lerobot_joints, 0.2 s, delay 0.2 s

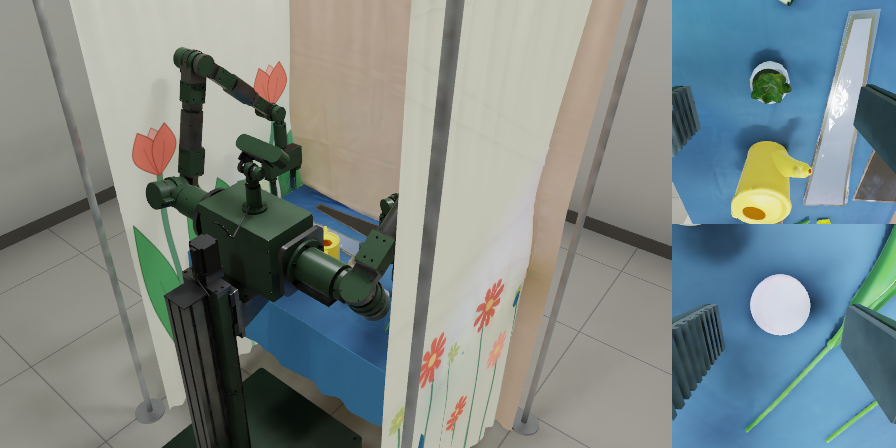R joints 35 89 -48 -104 126 43 17, 349 -185 71, 1 0 -100, 82 -58 1, 63. L joints -76 90 89 -119 -3 -50 91, 381 280 211, -3 -5 -100, 100 0 -3, 86. Camera -865 -1010 1289, 63 53 -56, 64 -76 0
{"right_j1.pos": 34.8, "right_j2.pos": 89.2, "right_j3.pos": -48.2, "right_j4.pos": -103.9, "right_j5.pos": 125.5, "right_j6.pos": 43.1, "right_j7.pos": 17.0, "right_grip.pos": 73, "left_j1.pos": -76.4, "left_j2.pos": 89.7, "left_j3.pos": 89.4, "left_j4.pos": -118.8, "left_j5.pos": -2.8, "left_j6.pos": -49.5, "left_j7.pos": 91.3, "left_grip.pos": 100}

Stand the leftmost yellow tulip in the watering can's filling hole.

{"right_j1.pos": 34.8, "right_j2.pos": 89.2, "right_j3.pos": -48.2, "right_j4.pos": -103.9, "right_j5.pos": 125.5, "right_j6.pos": 43.1, "right_j7.pos": 17.0, "right_grip.pos": 72, "left_j1.pos": -79.2, "left_j2.pos": 89.7, "left_j3.pos": 92.8, "left_j4.pos": -119.2, "left_j5.pos": -8.0, "left_j6.pos": -50.4, "left_j7.pos": 98.0, "left_grip.pos": 99}
